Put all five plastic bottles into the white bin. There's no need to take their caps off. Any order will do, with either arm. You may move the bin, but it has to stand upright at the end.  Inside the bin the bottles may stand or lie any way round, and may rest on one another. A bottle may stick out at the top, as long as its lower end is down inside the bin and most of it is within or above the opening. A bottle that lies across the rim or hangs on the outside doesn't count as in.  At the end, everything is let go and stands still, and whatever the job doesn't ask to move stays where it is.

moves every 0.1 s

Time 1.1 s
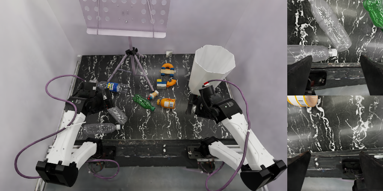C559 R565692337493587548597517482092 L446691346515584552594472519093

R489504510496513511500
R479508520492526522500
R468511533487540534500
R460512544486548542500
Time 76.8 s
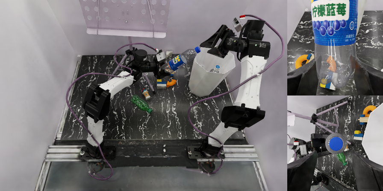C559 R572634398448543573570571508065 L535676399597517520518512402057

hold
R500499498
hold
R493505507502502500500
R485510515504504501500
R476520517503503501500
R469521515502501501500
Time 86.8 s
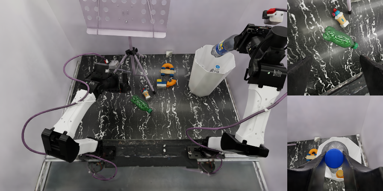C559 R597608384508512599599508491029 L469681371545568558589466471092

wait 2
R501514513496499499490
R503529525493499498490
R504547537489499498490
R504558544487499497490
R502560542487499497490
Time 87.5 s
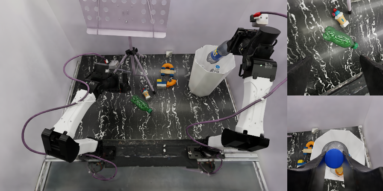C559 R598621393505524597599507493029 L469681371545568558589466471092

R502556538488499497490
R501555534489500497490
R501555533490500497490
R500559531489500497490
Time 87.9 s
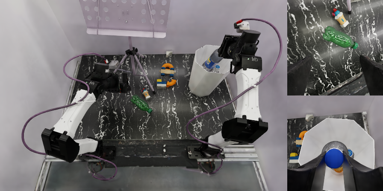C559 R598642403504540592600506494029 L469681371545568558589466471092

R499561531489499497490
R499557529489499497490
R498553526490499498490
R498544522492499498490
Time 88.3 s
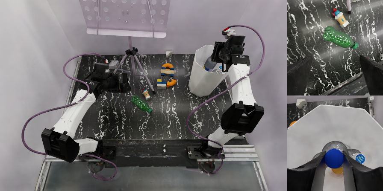C559 R597665413503554584600504494029 L469681371545568558589466471092

R498539519493500499490
R498531515494500499490
R497526513495500499490
R498516508497500499490
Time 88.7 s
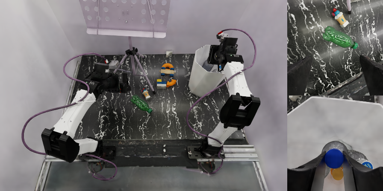C559 R597675417502560580600503495029 L469681371545568558589466471092

R498507504
hold
hold
hold
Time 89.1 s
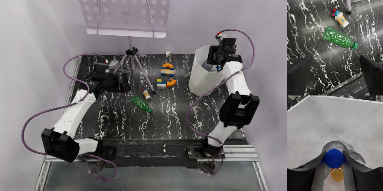C559 R597677418502561580600503495029 L469681371545568558589466470092

hold
hold
hold
hold
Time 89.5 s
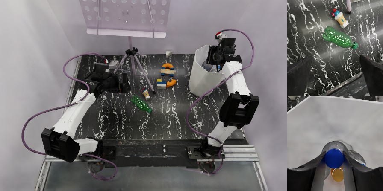C559 R596677418503561579600503495029 L469681371545568558589466470092

hold
hold
R501499500500500500540
R501499500500500500540
R500499500500500500540
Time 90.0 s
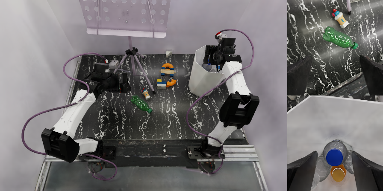C559 R596677418503561580600502495066 L469681371545568558589466470092

R500499500500500500518
R500499500500500500513
R501499500500500500509
hold
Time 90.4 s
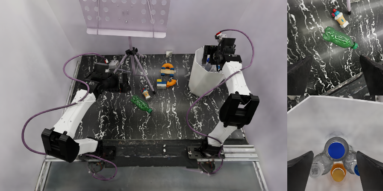C559 R596677418503561580600502495081 L469681371545568558589466470092

hold
hold
R498484484497499501500 L482510481493490502500
R496470468493498501500 L465519462485481504500
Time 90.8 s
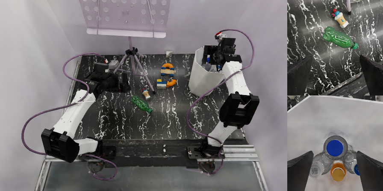C559 R596676417503562579600502495081 L468680371544567559590465473092

R485452451491497500500 L447529439478471507500
R474438439491495498500 L436542422472465509500
R454440436493492496500 L442545427474468509500
R437449437494488495500 L451542438478473507500
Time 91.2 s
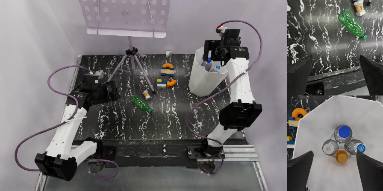C559 R587658406499563577600500501081 L453683354526575560594466503092

R424475442491485494500 L468534459483482506500
R421496448488484493500 L481528474486489505500
R423518454484484493500 L490524484488495504500
R426530458483484493500 L493523488490497504500
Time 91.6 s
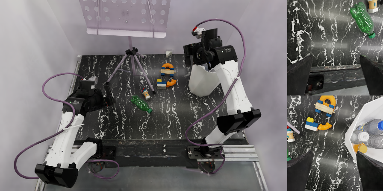C559 R559654393486569571597494525081 L448685349519579559593467514092

R431542464481486493500 L494522489490498504500
R433553470480487492500 L494521490491498504500
R435564475478487491500 L495518491492498503500
R437569476478488490500 L497511494495499502500
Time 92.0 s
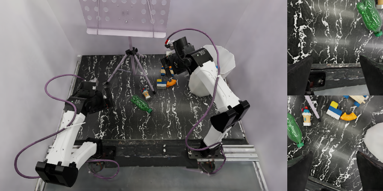C559 R537664386478579558590493543081 L447690347516583554594470518092

R439571477479488490500 L498505497
R439571477480488490500
R440569478482488491500
R439567479484488493500
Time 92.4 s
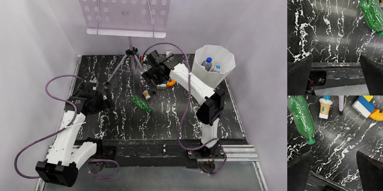C559 R514689379481591536580493560081 L446691346515584552594472519092

R439562480486488495500
R438558480488488497500
R443552483490490498500
R450548484491491499500
